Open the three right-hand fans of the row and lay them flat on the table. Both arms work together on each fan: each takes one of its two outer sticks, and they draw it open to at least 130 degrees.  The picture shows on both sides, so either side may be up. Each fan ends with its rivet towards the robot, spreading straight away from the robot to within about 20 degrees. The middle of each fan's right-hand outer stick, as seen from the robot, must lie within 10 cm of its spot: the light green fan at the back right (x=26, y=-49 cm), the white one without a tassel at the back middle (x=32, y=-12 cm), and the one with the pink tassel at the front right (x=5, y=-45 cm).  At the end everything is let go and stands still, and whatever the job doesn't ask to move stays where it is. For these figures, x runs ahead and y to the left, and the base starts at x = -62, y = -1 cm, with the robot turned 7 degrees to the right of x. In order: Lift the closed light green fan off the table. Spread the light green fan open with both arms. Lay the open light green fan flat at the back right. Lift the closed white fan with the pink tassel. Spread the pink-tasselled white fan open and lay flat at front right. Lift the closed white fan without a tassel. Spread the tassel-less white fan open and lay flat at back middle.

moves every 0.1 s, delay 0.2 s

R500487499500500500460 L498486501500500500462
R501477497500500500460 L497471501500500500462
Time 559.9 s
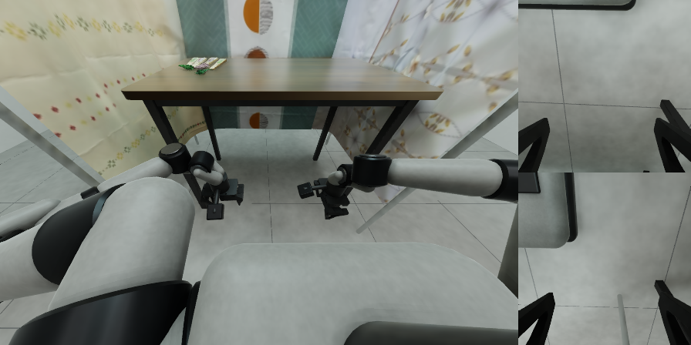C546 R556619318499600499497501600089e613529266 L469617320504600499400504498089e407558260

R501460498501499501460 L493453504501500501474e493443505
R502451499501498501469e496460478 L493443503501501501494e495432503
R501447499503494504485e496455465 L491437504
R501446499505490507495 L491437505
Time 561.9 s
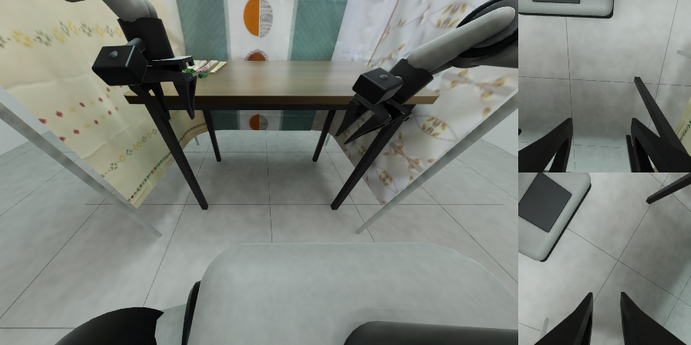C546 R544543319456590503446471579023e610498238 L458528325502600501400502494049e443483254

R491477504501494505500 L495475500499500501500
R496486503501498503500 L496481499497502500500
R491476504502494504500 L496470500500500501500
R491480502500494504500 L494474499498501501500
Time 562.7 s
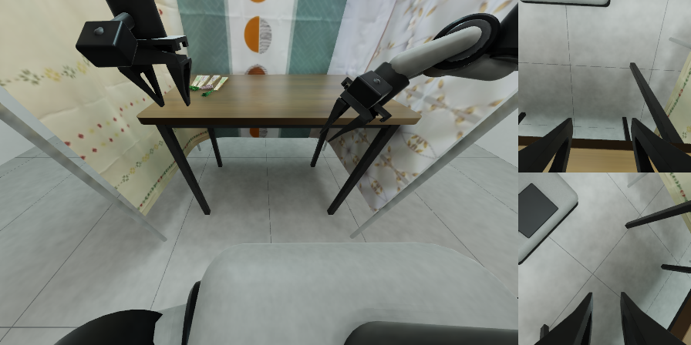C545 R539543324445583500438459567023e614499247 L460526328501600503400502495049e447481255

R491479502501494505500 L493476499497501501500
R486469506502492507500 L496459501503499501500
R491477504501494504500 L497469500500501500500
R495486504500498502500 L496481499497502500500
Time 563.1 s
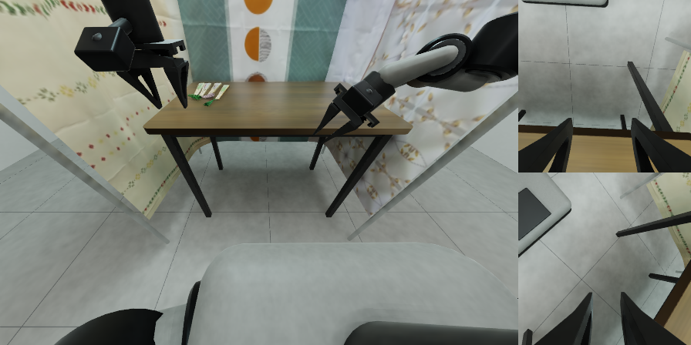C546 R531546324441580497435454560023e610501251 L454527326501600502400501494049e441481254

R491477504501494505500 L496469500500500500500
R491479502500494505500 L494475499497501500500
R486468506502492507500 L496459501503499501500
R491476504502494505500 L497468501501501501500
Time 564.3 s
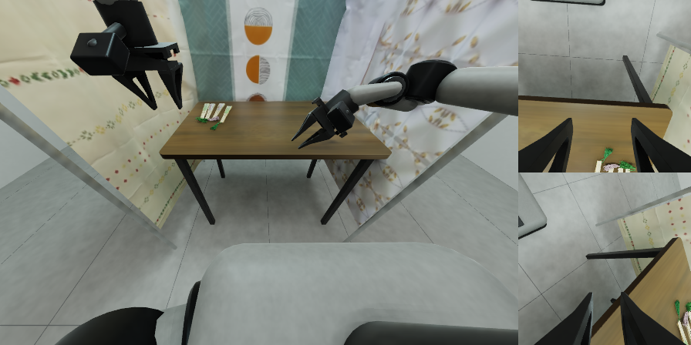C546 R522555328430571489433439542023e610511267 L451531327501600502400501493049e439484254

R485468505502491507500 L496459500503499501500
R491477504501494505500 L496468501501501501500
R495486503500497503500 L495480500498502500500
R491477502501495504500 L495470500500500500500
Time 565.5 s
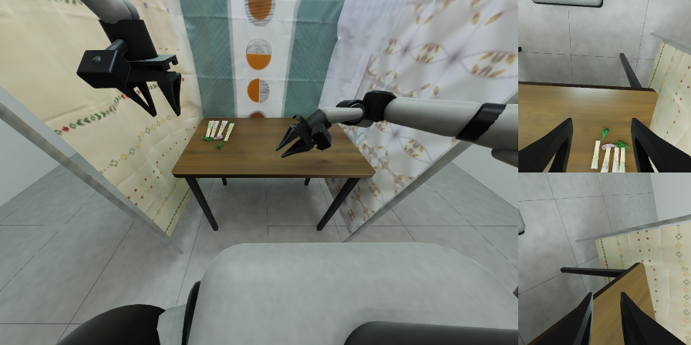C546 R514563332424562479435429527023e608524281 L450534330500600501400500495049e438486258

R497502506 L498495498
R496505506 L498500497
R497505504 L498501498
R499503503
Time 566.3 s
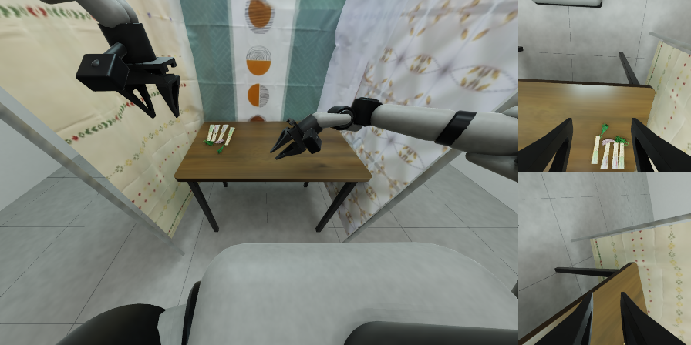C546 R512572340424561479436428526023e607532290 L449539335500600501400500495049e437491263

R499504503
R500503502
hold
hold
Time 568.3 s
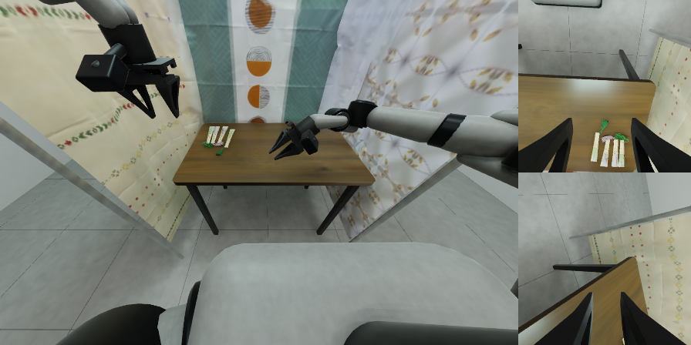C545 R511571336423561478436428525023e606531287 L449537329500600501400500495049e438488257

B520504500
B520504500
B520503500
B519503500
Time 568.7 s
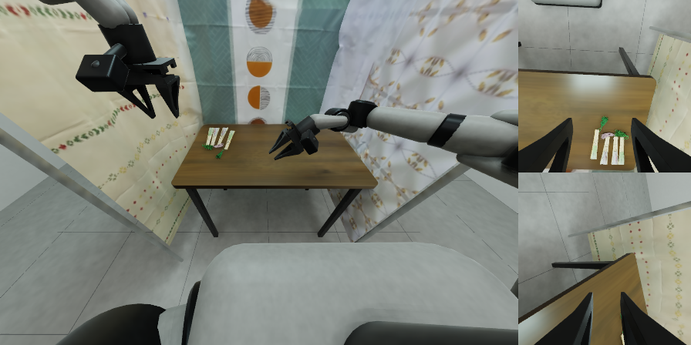C545 R509569338424561478435428525023e605529290 L447535331500600501400500494049e437487259

B519503500
B519503501
B519503500
B519503500
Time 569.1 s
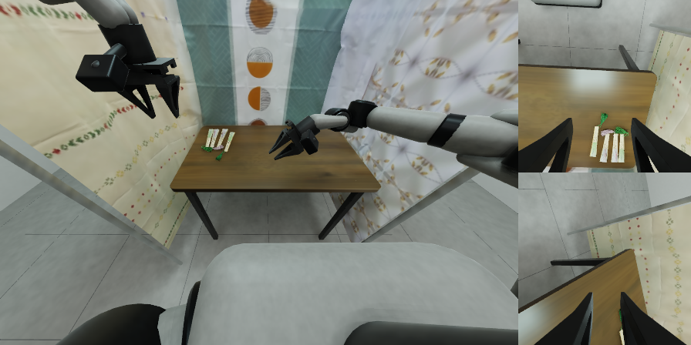C546 R510572336423561479436428526023e605532286 L448538330500600501400500496049e436489258

B519504500
B519504500
B520504500
B520503500
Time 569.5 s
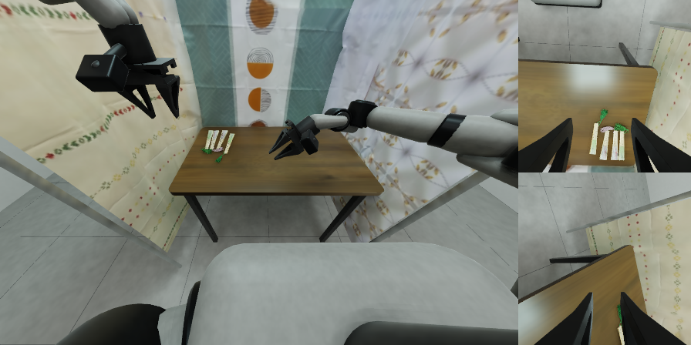C545 R509570335423561478436428525023e604530286 L447536328500600501400500495049e436487256

B520503500
B519503500
B519503500
B519503500
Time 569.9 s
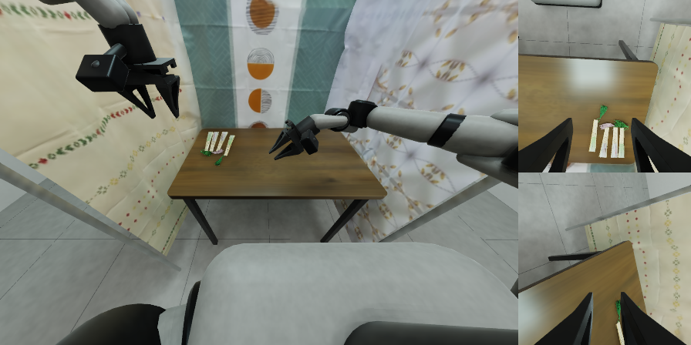C546 R508571335423561479436428526023e603531286 L446537329500600501400500495049e434488257

B519503500
B519503500
B519504500
B519504500
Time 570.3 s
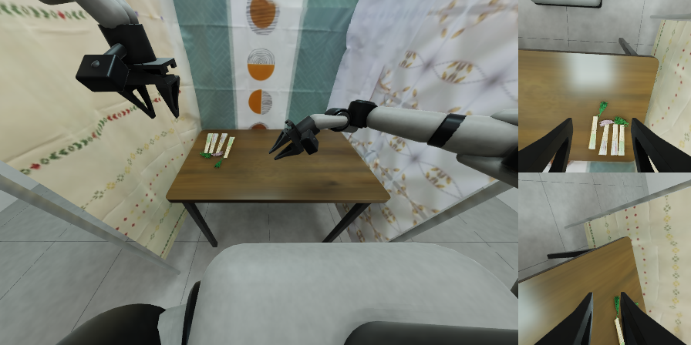C546 R511570334423561479436428526023e606530284 L449536327500600501400500495049e437487255

B520504500
B520503500
B520503500
B519503500
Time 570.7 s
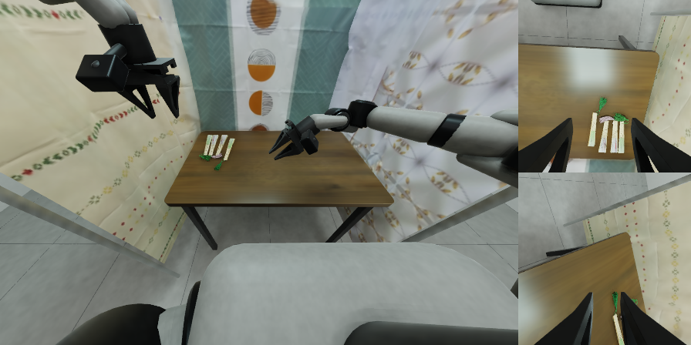C545 R510570340424561478436428525023e605531291 L448537332500600501400500494049e437488261

B519503500
B519503500
B519503500
B519504500
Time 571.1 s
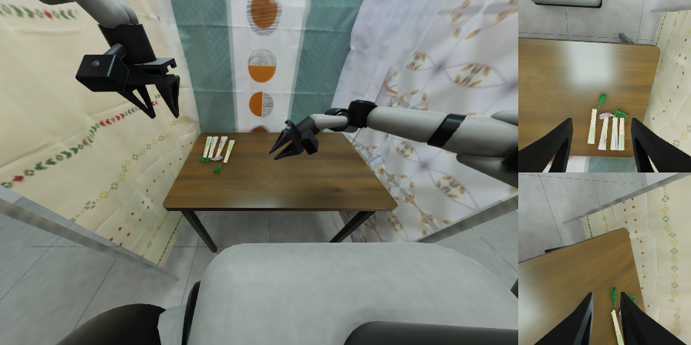C547 R510574336424561478436428525023e606534288 L448540329500600501400500494049e438492257

B519504500
B519504500
B520503500
B520503500
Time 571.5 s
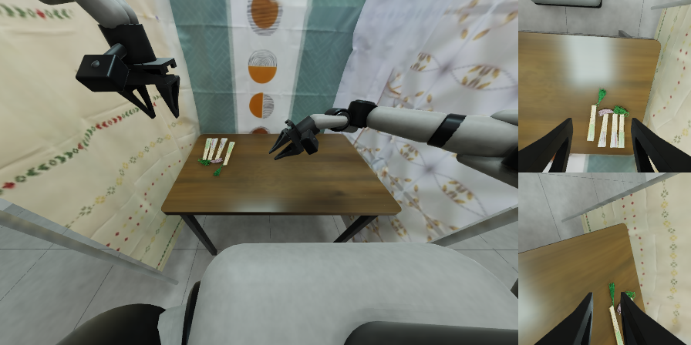C546 R512568336423561478436428525023e607529287 L450535329500600501400500495049e438486258

B520503500
B519503500
B519503500
B519503500
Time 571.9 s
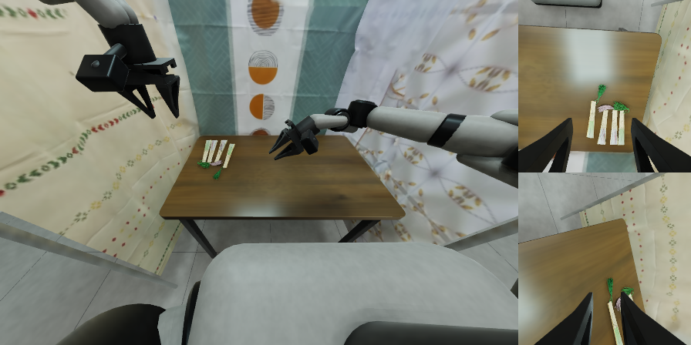C545 R509570338423561478436428525023e605531289 L447537331500600501400500495049e436488259

B519504500
B519504500
B519504500
B520503500
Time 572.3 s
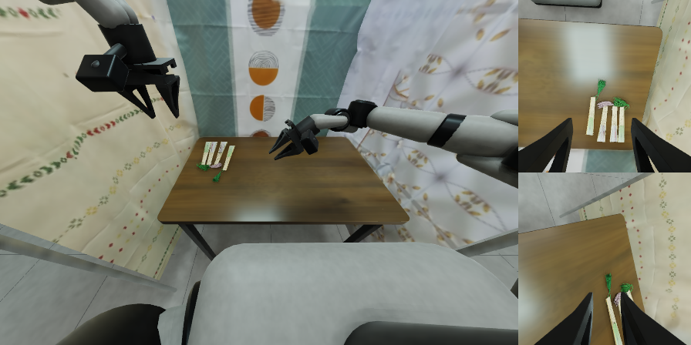C547 R509572335423561478436428525023e604533286 L447538328500600501400500495049e436490256

B520503500
B520503500
B519503500
B519503500
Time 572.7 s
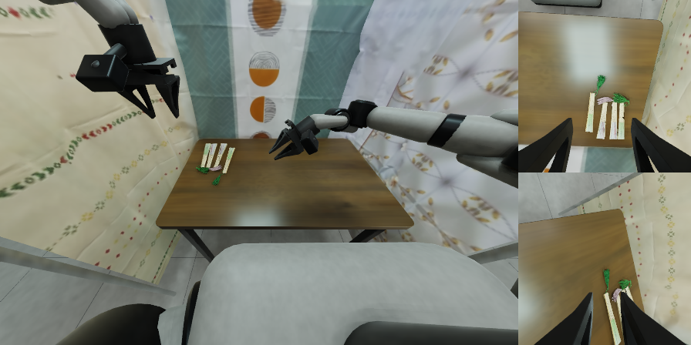C546 R511571337423561478436428526023e606531288 L449537331500600501400500495049e437488259

B519503500
B519503500
B519504500
B519504500
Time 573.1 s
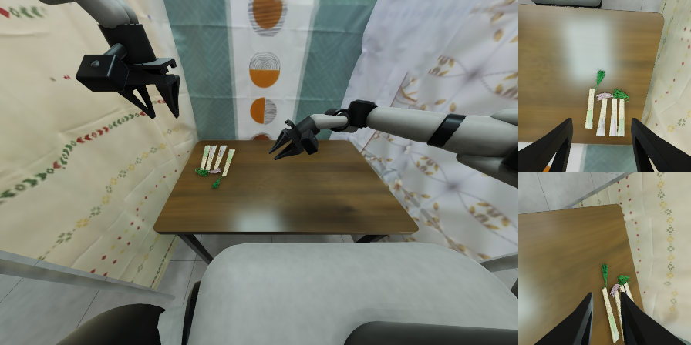C546 R504568337424561477435428525023e600528289 L442534330500600501400500494049e432485258

B519504500
B520503500
B520503500
B520503500
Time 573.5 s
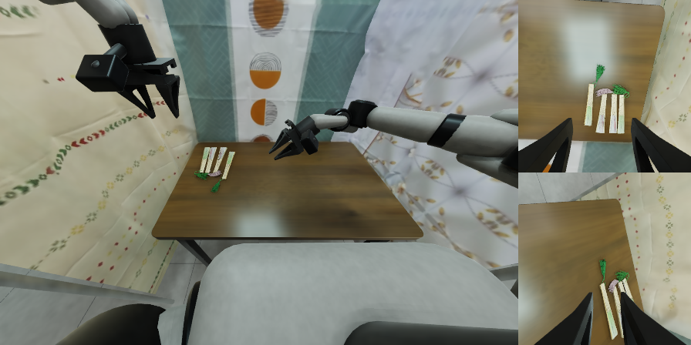C546 R509573337423561479436428526023e603533288 L446539331500600501400500495049e435491259

B519503500
B519503500
B519503500
B519504500
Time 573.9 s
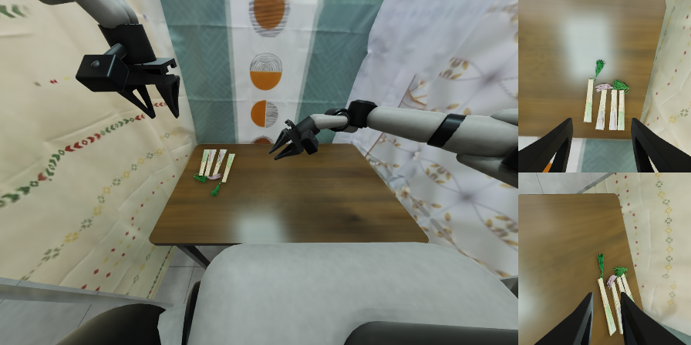C546 R510569336423561478436428525023e605530287 L448535329500600501400500495049e437487257

B519504500
B519504500
B519503500
B520503500
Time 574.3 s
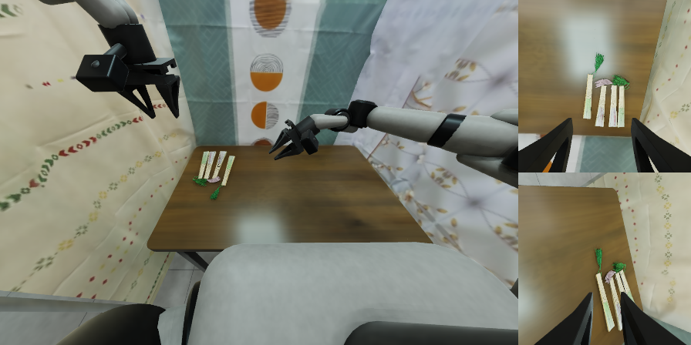C545 R506572341423561479436428526023e601533291 L444538335500600501400500496049e432490263

B520503500
B520503500
B519503500
B519503501
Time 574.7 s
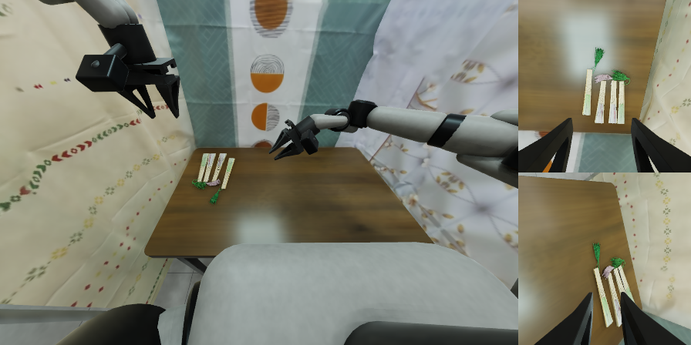C546 R510569337423561478436428526023e605530288 L447536331500600501400500495049e436487259

B519504500
B519504500
B519504500
B519503500
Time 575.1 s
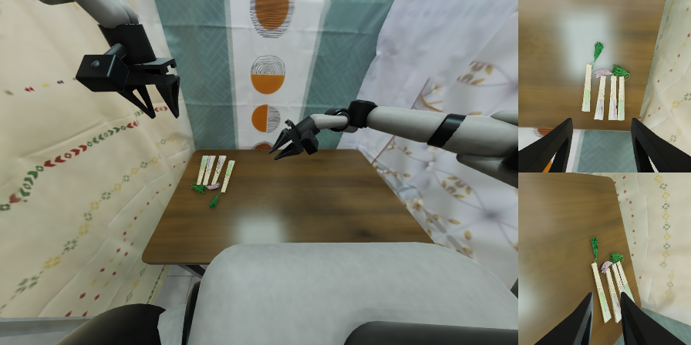C546 R509568337423561478436428525023e604529288 L447535330500600501400500495049e435486258

B519503500
B520503500
B520503500
B520503500
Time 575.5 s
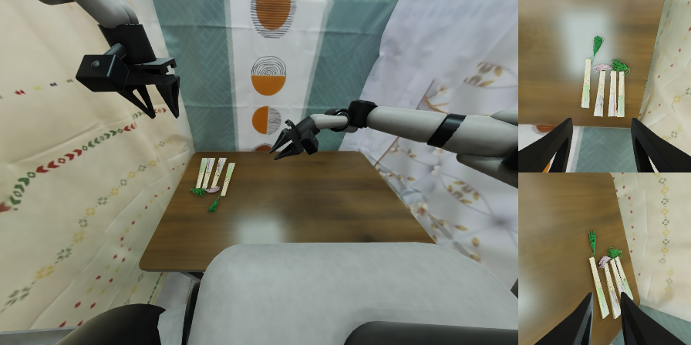C546 R509569338423561479436428526023e604530288 L447536331500600501400500495049e436487259

B519503500
B519504500
B519504500
B519504500
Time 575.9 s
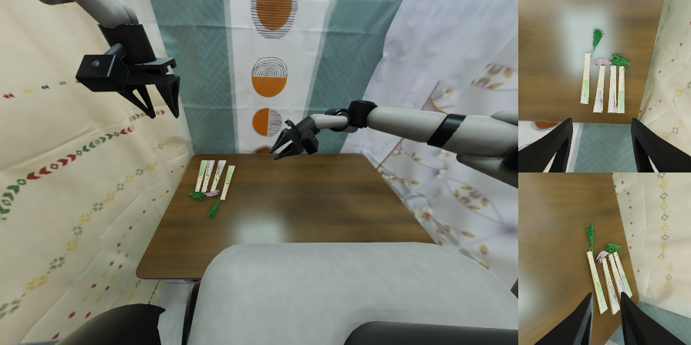C545 R509570336423561478436428525023e604531287 L447537329500600501400500495049e436488257

B519503500
B519503500
B519503500
B520503500
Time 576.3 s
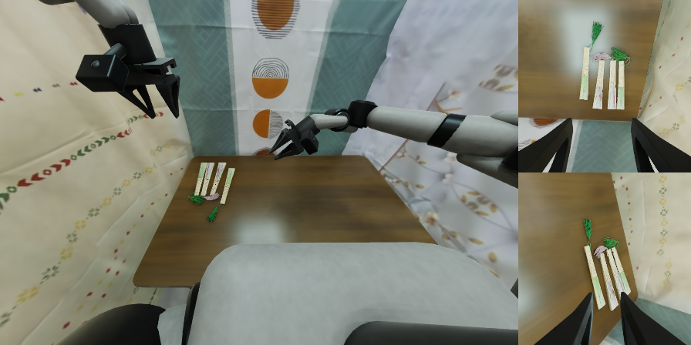C545 R509568339423561479436428526023e604529289 L447535332500600501400500496049e435486260

B520503500
B520503500
B515503500
B509503500
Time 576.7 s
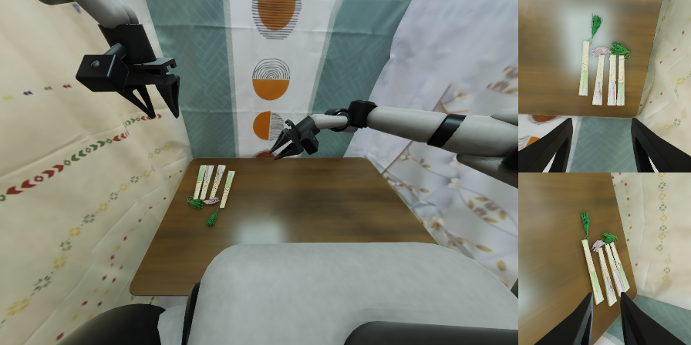C546 R512571334423561479436428526023e607531284 L450537327500600501400500495049e438489255

hold
hold
hold
hold
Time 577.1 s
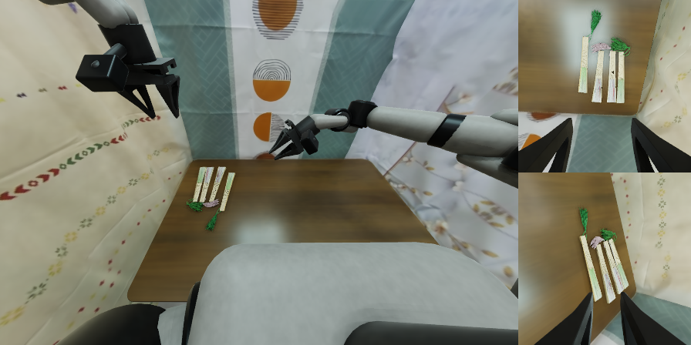C545 R513570336423561478436428526023e608530287 L451536329500600501400500495049e440488258

L500501500e500499501
L501507501498499500500e500501503
L501516502496498501500e499502507
L503525502494497501500e499504511
L506533503492497501500e498506515
L506540505492497501500e498508518
L506546506492497502500e498511520
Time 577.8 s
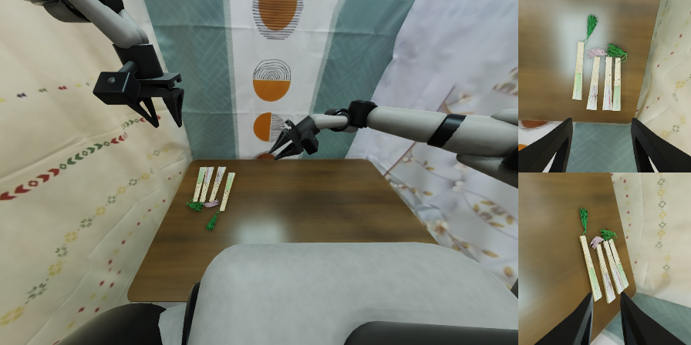C545 R513570336423561478436428526023e608530287 L451543330497600495400497492049e439489260

L505550506493497502500e497512521
L507553507495497502500e497514521
L506556508497498502500e497516522
L508557509e497518522
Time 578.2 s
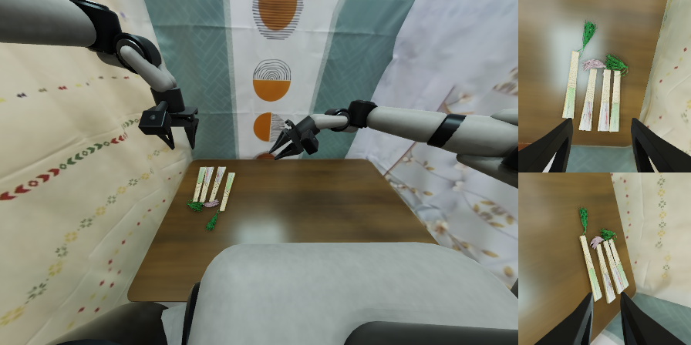C545 R513570336423561478436428526023e608530287 L452565332493599485401491487049e438494269

L508557510500501500500e498520522
L510557510501503500500e498521521
L513555510503504499500e498522520
L516551511504506497500e498521518
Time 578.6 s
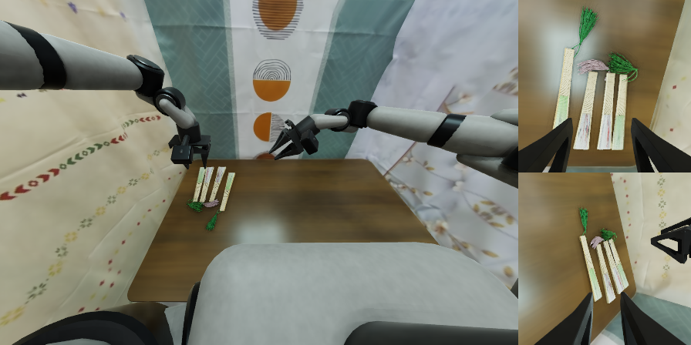C545 R513570336423561478436428526023e608530287 L453585336491598485401489488049e437501276

L517546510505507496500e498521516
L518541510506507495500e499519513
L519536508505507494500e499518511
L518529507505507495500e499516510
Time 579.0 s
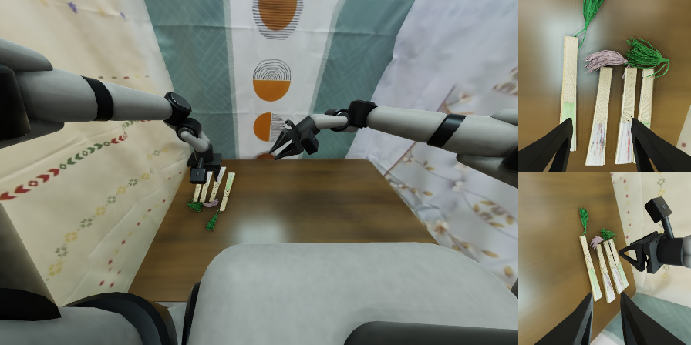C545 R513570336423561478436428526023e608530287 L459607341493600493400493496049e436510283

L518523506504506495500e499513508
L516516503503505495500e500509506
L510509503502503497500e500505503
L505503501e500501501
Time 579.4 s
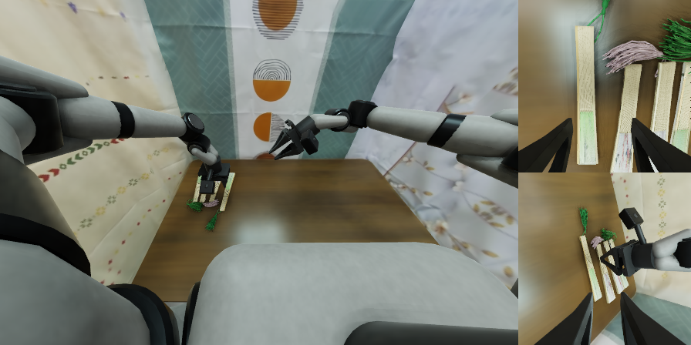C545 R513570336423561478436428526023e608530287 L464617343498600499400498504049e436515286

L503500501
L503498502
L503498502
L503498502
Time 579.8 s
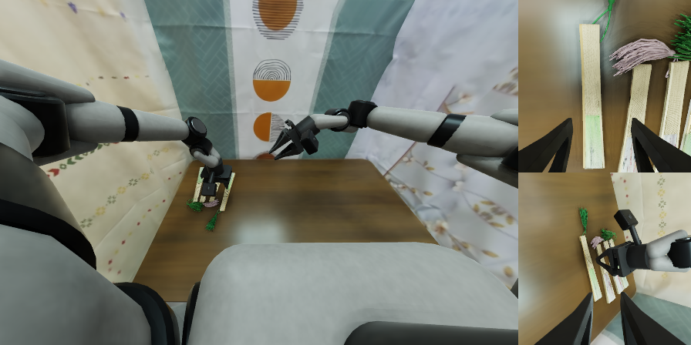C545 R513570336423561478436428526023e608530287 L465618343498600500400498506049e436516286

L503498502
L502498502
L501498502
hold
hold
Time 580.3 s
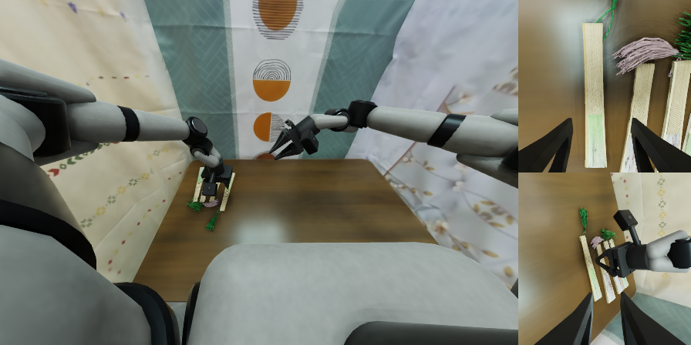C545 R513570336423561478436428526023e608530287 L465618343499600500400499506049e436517287

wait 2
L503509504500500500492
L507519509500500500492
L507528508500500499494
L506531504
L502525501
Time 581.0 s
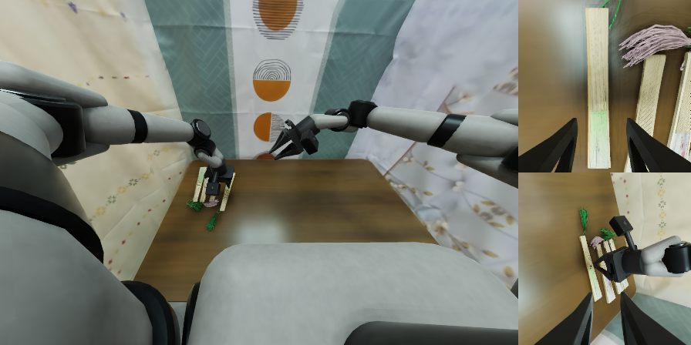C545 R513570336423561478436428526023e608530287 L468623347500600501400500506041e438520290

L501518499
L500511499
L499507500
L499504500
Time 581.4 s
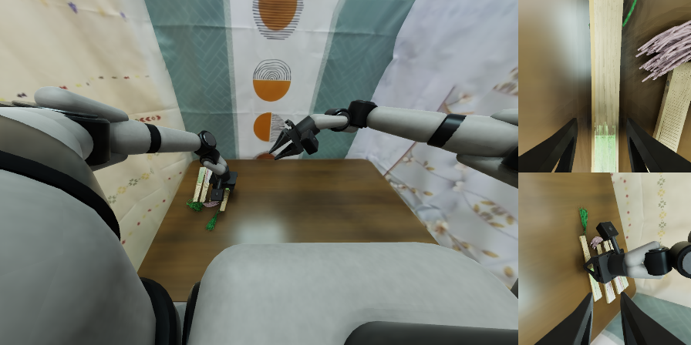C545 R513570336423561478436428526023e608530287 L469631347500600501400500507041e439525292

hold
L498501500499500501460
L498500500499500501460
L498500499500500500474
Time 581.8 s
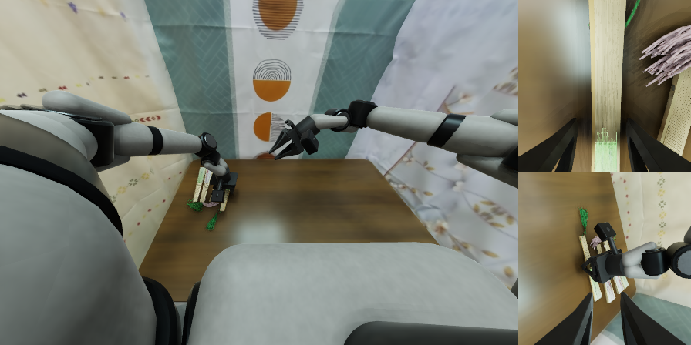C545 R513570336423561478436428526023e608530287 L469632347500600501400500507034e439526293

L498500498499500500476
L499500498499500500476
L500500498499500500476
L499492498
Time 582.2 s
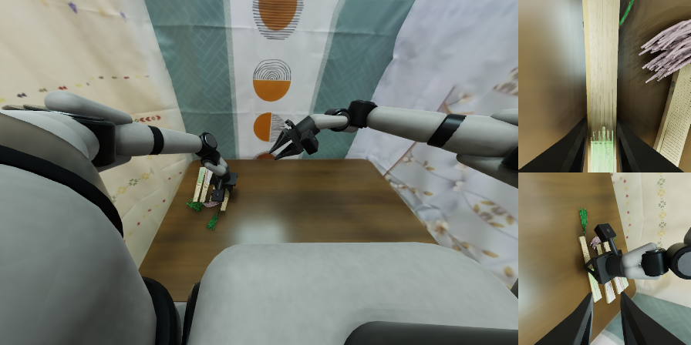C545 R513570336423561478436428526023e608530287 L469632348500600501400500507025e439526293

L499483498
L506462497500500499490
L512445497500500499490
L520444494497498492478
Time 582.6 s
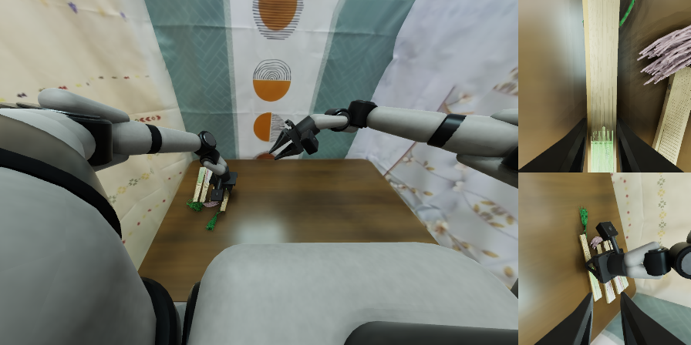C545 R513570336423561478436428526023e608530287 L469627346501600499400501506023e439523291

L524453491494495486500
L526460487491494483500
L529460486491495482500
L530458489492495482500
